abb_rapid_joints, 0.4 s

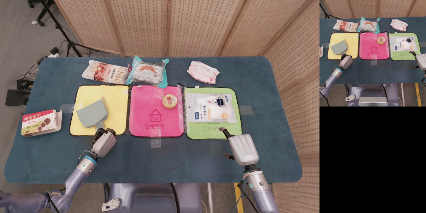R joints 10 -69 8 -105 -87 73 -32, 339 -295 143, 24 56 -79, 87 25 43, 97, tips -44 65 134, -52 153 134, -59 80 103, -62 71 73, -74 69 56. L joints -32 -89 5 -89 75 68 99, 387 251 40, 55 39 -74, 59 -81 1, 52, tips 2 80 131, 18 125 150, 30 78 108, 41 74 87, 54 72 71. Camera 224 -23 829, 36 0 -93, 2 -100 1
T_ROB_R: MoveAbsJ [10.5,-69.5,8.0,-105.0,-86.8,73.4,-31.6], vmax, fine, tool0;
T_ROB_R: g_MoveTo 97.2;
T_ROB_R: Set_thumb [-43.6,65.4,133.7];
T_ROB_R: Set_index [-52.2,152.7,134.0];
T_ROB_R: Set_middle [-59.5,80.3,103.1];
T_ROB_R: Set_ring [-62.3,70.5,73.2];
T_ROB_R: Set_little [-74.3,69.0,55.9];
T_ROB_L: MoveAbsJ [-31.8,-88.6,4.5,-89.4,74.9,68.1,99.3], vmax, fine, tool0;
T_ROB_L: g_MoveTo 51.7;
T_ROB_L: Set_thumb [2.3,80.0,131.4];
T_ROB_L: Set_index [17.7,125.0,150.1];
T_ROB_L: Set_middle [29.6,78.2,107.9];
T_ROB_L: Set_ring [41.5,73.7,87.3];
T_ROB_L: Set_little [54.5,71.7,70.6];

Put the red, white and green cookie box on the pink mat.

T_ROB_R: g_MoveTo 103.0;
T_ROB_R: Set_thumb [-43.6,65.8,133.5];
T_ROB_R: Set_index [-52.3,152.3,134.1];
T_ROB_L: MoveAbsJ [-32.7,-72.2,-4.0,-103.7,57.1,62.0,87.5], vmax, fine, tool0;
T_ROB_L: g_MoveTo 76.2;
T_ROB_L: Set_thumb [3.0,75.2,135.3];
T_ROB_L: Set_index [16.9,131.3,150.8];
